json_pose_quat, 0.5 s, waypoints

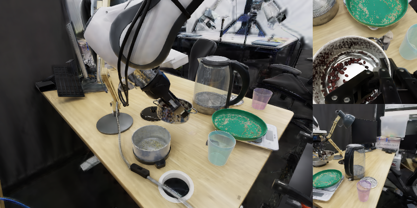R 483 172 129, -30 -57 -76, -90 43 3, 9. Camera 209 526 406, 66 -58 -49, -67 -74 -2
{"arm": {"position": [0.483, 0.172, 0.129], "rotation": [0.298, 0.505, -0.792, 0.172], "gripper": 0.009}}

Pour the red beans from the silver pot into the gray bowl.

{"arm": {"position": [0.473, 0.242, 0.149], "rotation": [0.264, 0.461, -0.843, 0.085], "gripper": 0.000}}
